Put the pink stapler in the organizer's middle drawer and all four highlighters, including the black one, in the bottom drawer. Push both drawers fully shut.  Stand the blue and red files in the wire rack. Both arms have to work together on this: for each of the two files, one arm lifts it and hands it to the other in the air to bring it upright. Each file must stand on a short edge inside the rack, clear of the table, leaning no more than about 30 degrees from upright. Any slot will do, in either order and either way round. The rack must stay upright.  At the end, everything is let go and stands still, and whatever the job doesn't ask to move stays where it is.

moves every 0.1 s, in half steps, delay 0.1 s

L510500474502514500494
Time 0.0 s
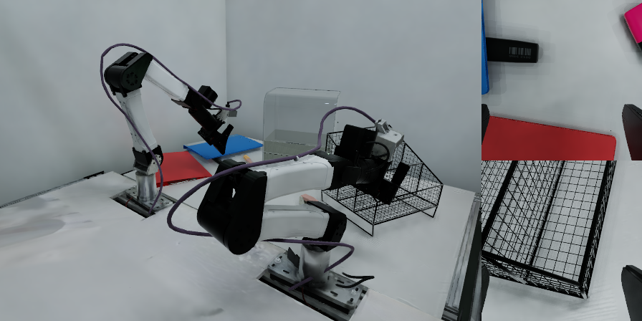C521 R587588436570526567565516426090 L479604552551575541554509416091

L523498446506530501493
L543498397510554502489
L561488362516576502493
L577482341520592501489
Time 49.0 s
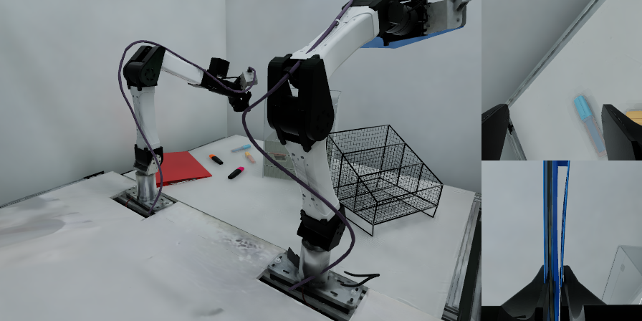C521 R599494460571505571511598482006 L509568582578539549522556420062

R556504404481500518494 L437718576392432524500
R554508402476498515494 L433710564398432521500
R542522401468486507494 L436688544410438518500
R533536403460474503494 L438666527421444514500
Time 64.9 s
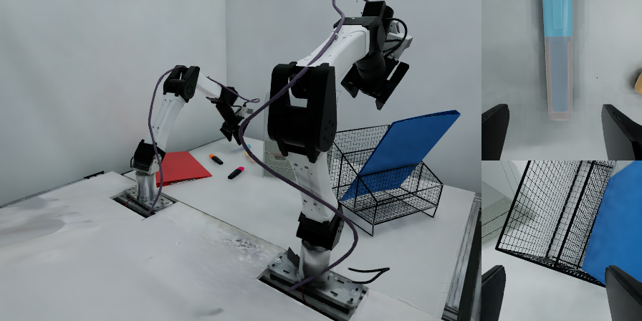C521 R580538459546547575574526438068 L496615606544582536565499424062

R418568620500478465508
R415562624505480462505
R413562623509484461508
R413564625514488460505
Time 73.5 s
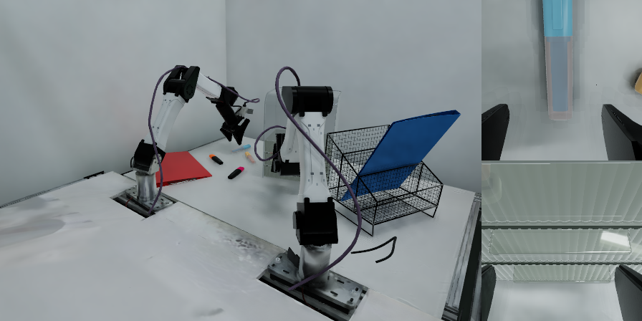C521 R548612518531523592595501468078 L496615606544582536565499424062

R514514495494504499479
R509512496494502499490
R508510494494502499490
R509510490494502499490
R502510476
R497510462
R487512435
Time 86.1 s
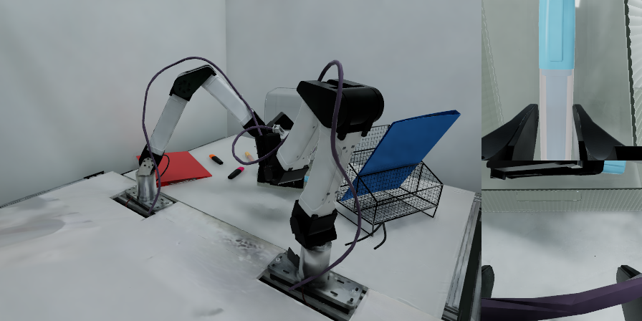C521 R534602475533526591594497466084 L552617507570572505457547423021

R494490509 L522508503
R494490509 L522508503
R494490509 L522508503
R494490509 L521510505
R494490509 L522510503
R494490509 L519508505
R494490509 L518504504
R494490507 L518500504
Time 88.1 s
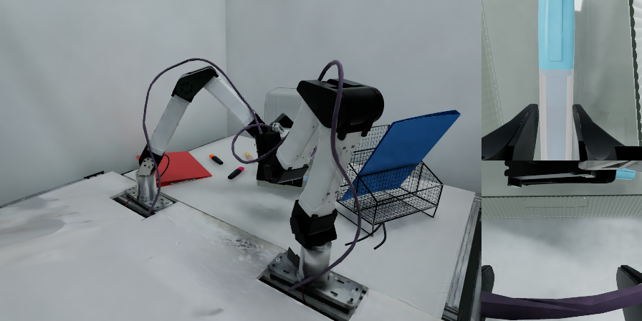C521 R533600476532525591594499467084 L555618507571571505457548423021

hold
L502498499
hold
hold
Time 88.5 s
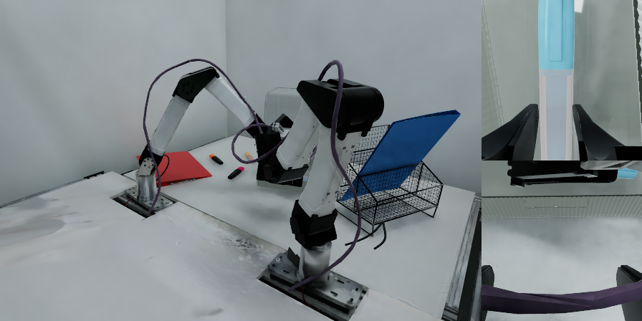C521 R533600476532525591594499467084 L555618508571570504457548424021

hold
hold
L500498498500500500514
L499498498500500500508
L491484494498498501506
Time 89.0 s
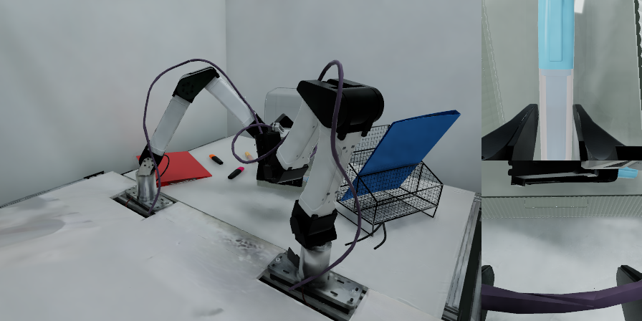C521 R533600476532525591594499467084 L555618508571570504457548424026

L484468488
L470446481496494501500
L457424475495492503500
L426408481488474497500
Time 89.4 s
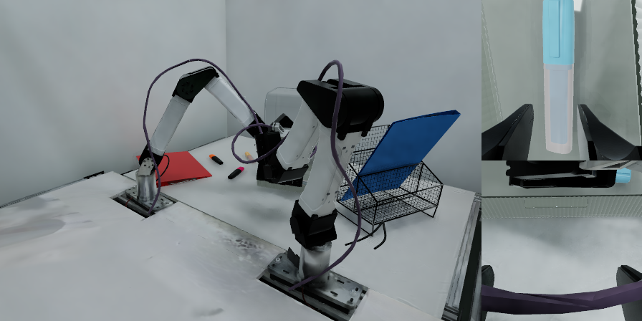C521 R533600476532525591594499467084 L554617507571571504457548423028

L395410481481458495500
L345442494472432489508
L313472509462412485508
L300496531460396478512
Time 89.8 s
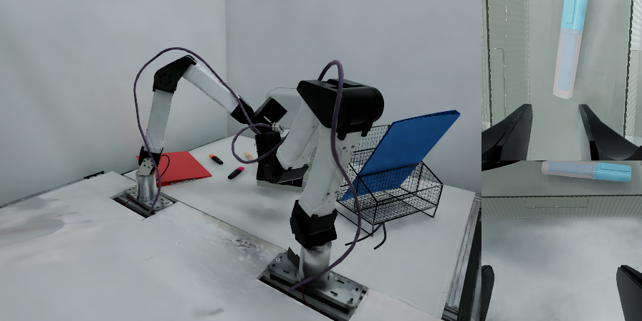C521 R533600476532525591594499467084 L538602505573567513477542412035

L310498548458386468506
L335502570462380460510
L348510587462378460506
L368520608463374467510
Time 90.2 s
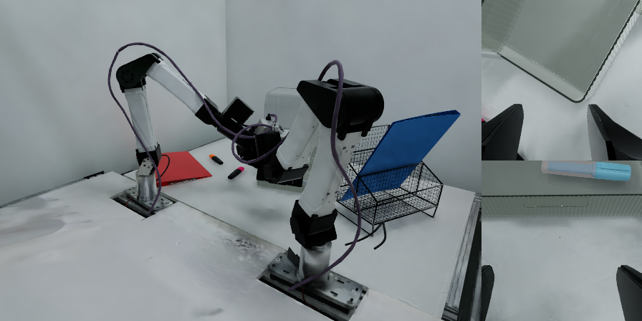C521 R533600476532525591594499467084 L513602512570561537527525407046

L377528621461374474506
L388534628458374486510
L388542626456378496506
L398542626452380505508
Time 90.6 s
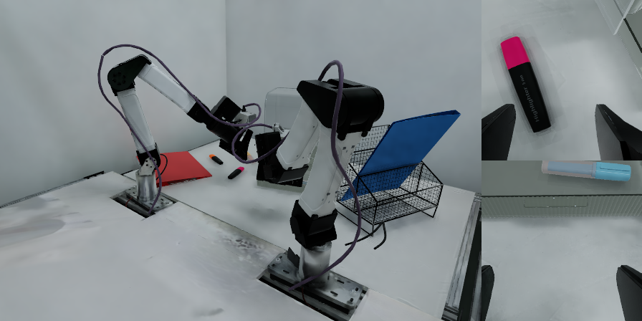C521 R533600476532525591594499467084 L498604533547564560577503436057

L409538624451384507500
L408542620448386510500
L402548608446388510500
L402552592446396510500
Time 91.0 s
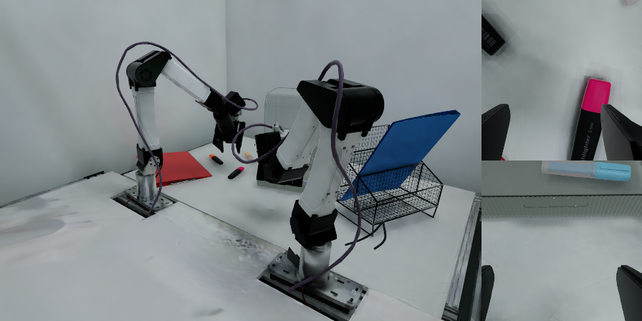C521 R533600476532525591594499467084 L490607556517576563598494481061

L404552576447402506500
L415544548455416506500
L428534528462430505500
L444524501471450508500
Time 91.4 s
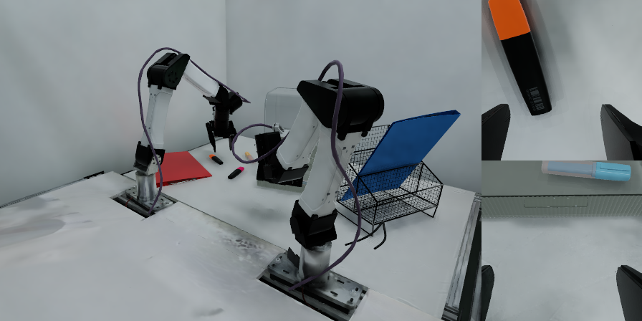C521 R533600476532525591594499467084 L479613575492587548596494528061

L455516489478464507500
L466512478482476508500
L471508475486484509500
L473506477488488509500
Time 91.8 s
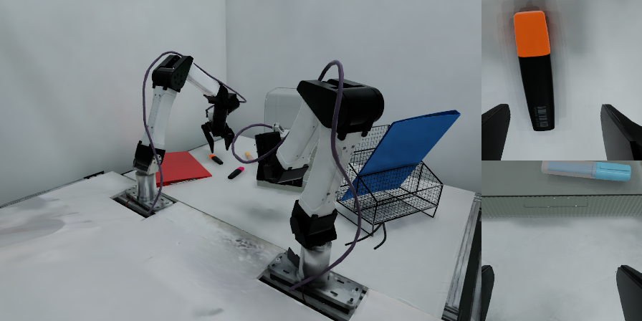C521 R533600476532525591594499467084 L475615577486591540590495543061

L475506476489492510500
L477506476491492510500
L476506478491492510500
L476506478491492510500
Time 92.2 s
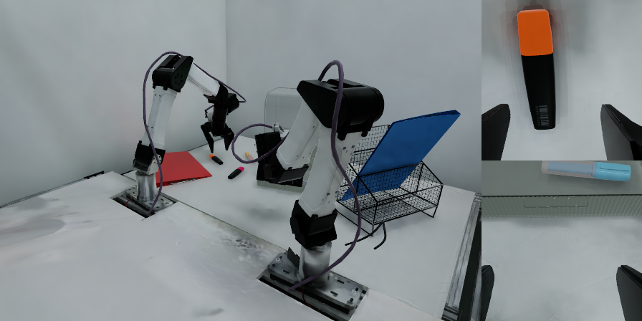C521 R533600476532525591594499467084 L475615577486591538589495545061

L476506478491494510500
L476506480491494510500
L476506480491494510500
L476506480491494510500
L476506480491494510500
L476506480491494510500
L478506480493494511500
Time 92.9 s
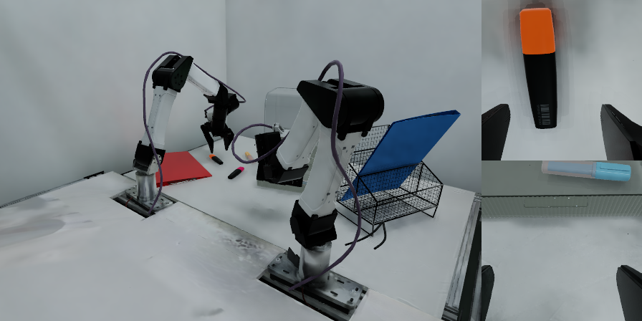C521 R533600476532525591594499467084 L475615576485592537589496545061

L483504486496496509500
L487502493499498506500
L491500496
L490500498
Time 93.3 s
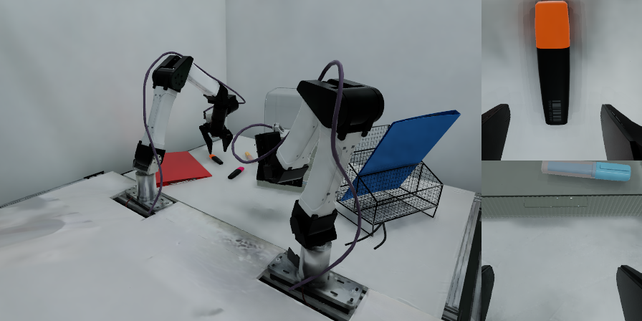C521 R533600476532525591594499467084 L473616575483592534588499547061

L490500498
L490500498
L490500498
L490500498
L490500498
L492500498
L493500496
L495500497
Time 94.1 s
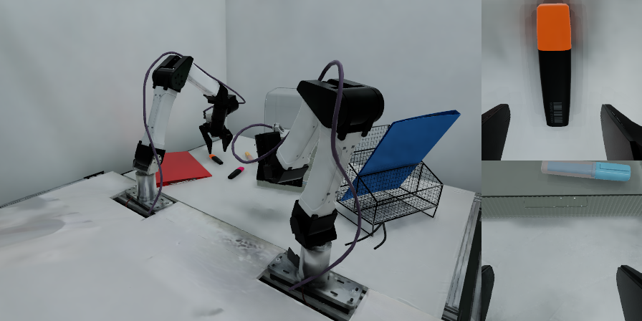C521 R533600476532525591594499467084 L473616575482592535588499547061

L495502495
L495502495
L495508497500498502500
L495512497
L495516497
L494522499500496502500
L494528499
L494532499498494501500
L493536496
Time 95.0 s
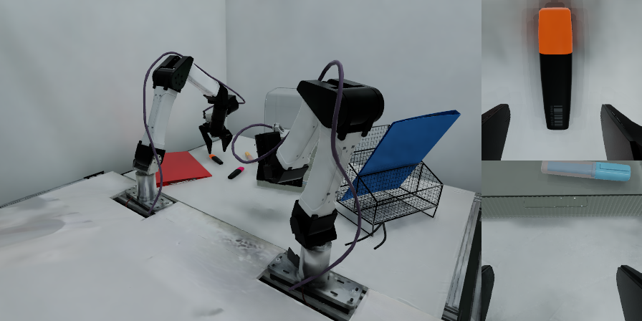C521 R533600476532525591594499467084 L472617575481592535588500548061

L493536496
L495532497
L497532497
L496534499
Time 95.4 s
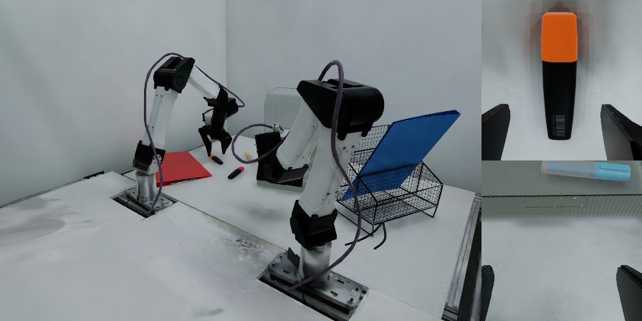C521 R533600476532525591594499467084 L472619575480592534587500549061

L497534497500498500500
L497534497
L497534495
L499532498
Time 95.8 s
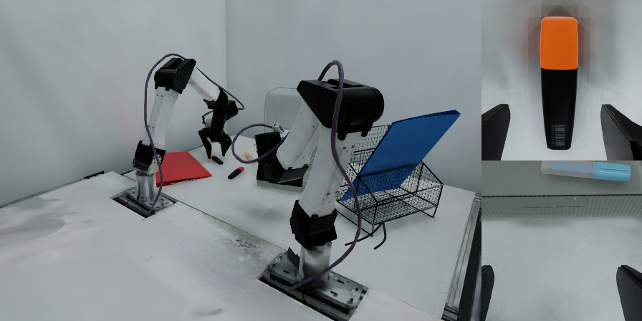C521 R533600476532525591594499467084 L472622576480592534587500550061

L497534495
L497534495
L497534495
L497534495
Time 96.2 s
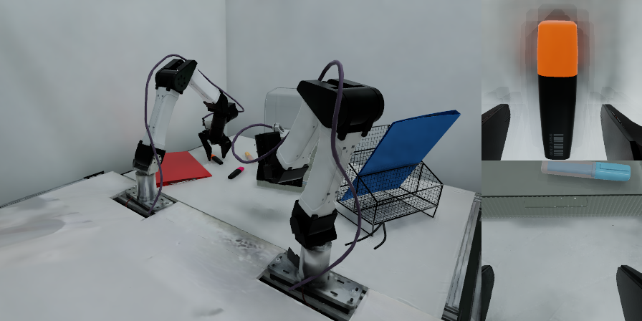C521 R533600476532525591594499467084 L472625576480592534587500550061

L499534496
L497532495
L497532495
L500500500
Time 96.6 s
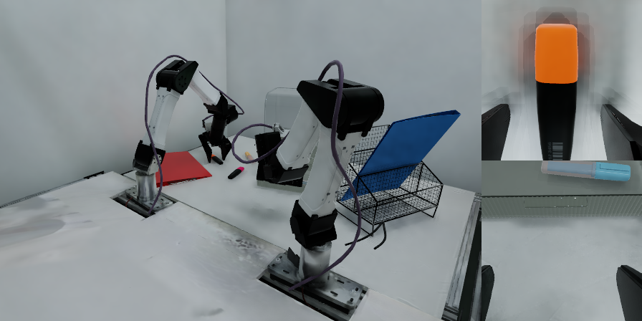C521 R533600476532525591594499467084 L472626576480592534587500550061

hold
hold
hold
L499500498500500500460
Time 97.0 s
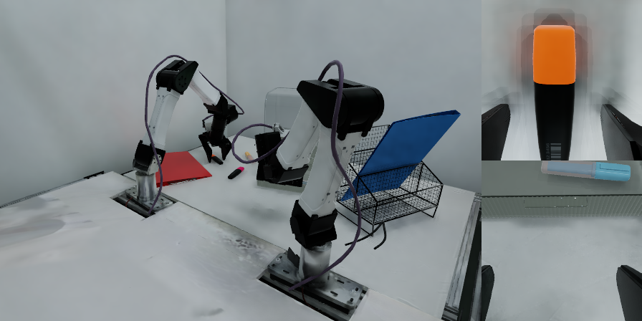C521 R533600476532525591594499467084 L472626576481592535587499550061

L499500498500500500460
L499500498500500500460
L500502500500500500485
L500500500500500500486
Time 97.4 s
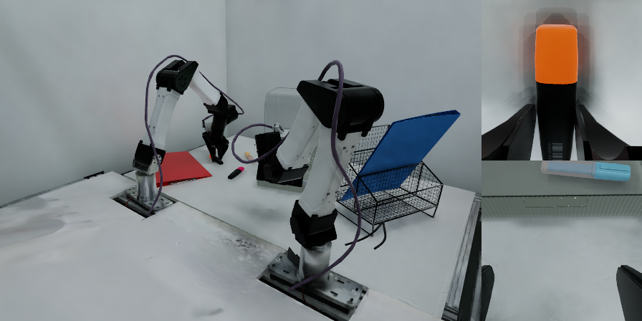C521 R533600476532525591594499467084 L472626576480592535587500550025

L500500500500500500486
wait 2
L500488500
L500474500
L505452489502512500490
L512430482504522501490
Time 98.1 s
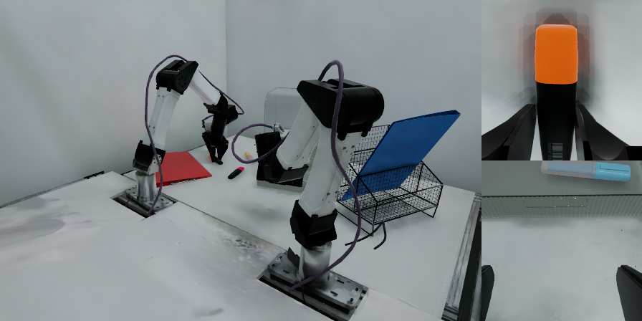C521 R533600476532525591594499467084 L471626575479592533587501550025

L526420459510552500490
L538414437514580501490
L545424412518606502490
L548440402519618505490
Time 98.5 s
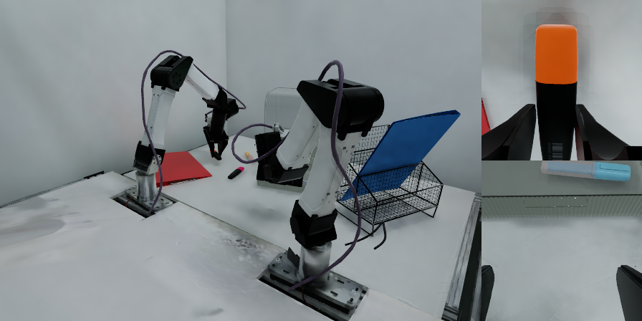C521 R533600476532525591594499467084 L473618569485591538595502532025

L549452407524622502490
L550456409527624498490
L555458408532626493490
L558456409535628492490
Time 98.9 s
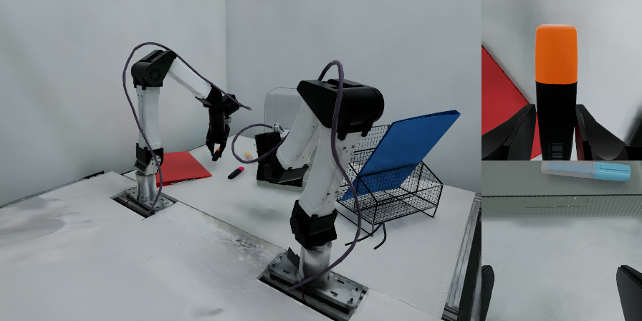C521 R533600476532525591594499467084 L477612552505588547598506479025

L567460409537628490490
L571464410537628490490
L582468413536628494490
L588470414535628498490
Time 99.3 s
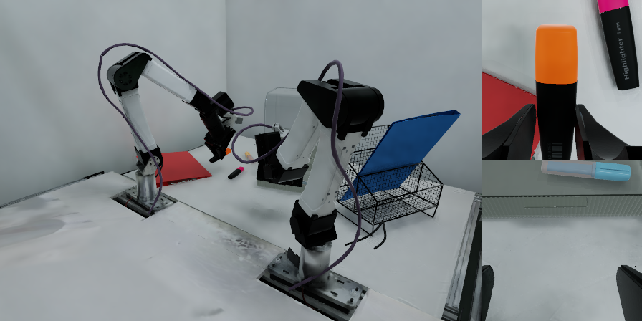C521 R533600476532525591594499467084 L483607534537581546565513425025

L611468419534628506490
L627470423532626514490
L651474433527620523490
L680472444526612529490
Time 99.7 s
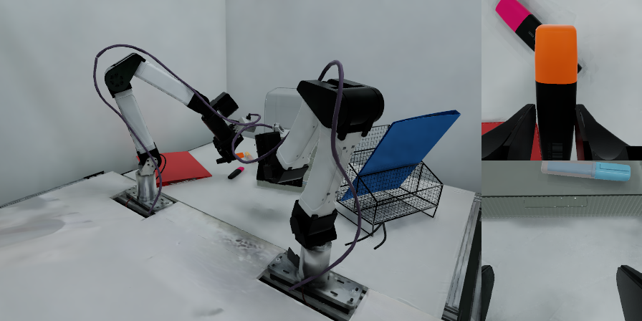C521 R533600476532525591594499467084 L494605524550581532520525405025

L679480454522600530490
L664494457519588531490
L628504462516574528490
L605506465512564526490
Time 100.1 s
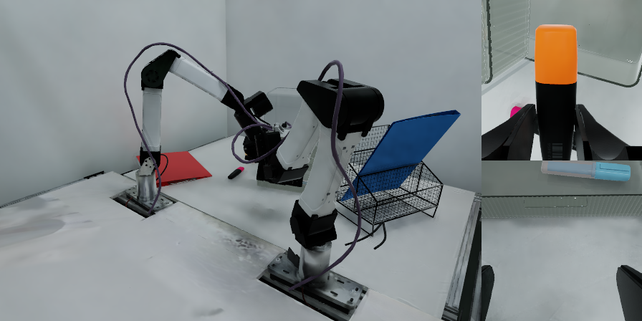C521 R533600476532525591594499467084 L521604518546587519474534410025

L575502468508552516490
L560498471505544512490
L543504473503534505490
L538510476500528502490
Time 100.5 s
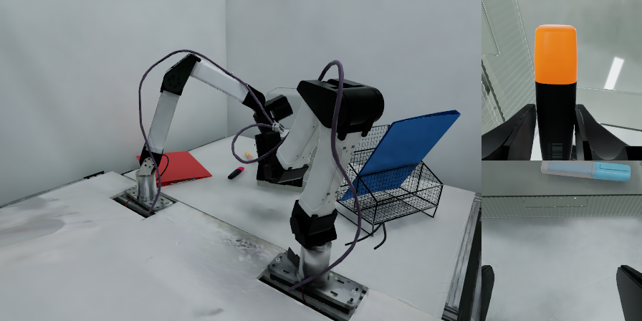C521 R533600476532525591594499467084 L531606517539591516451535420024

L532524477496522499490
L529534480495518497490
L531536481493514494490
L533536483492512490490
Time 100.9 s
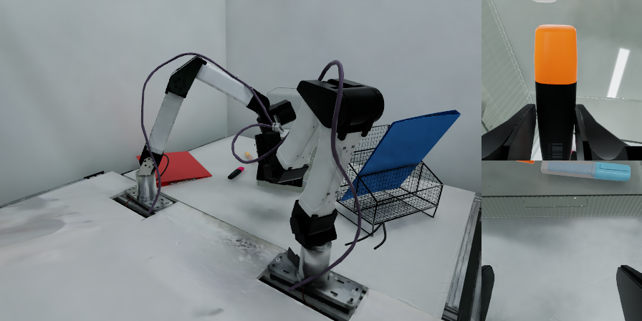C521 R533600476532525591594499467084 L532611516535592515446533422024

L533538483492512490490
L528540484492512490490
L525540483494512492490
L521538482493510494490
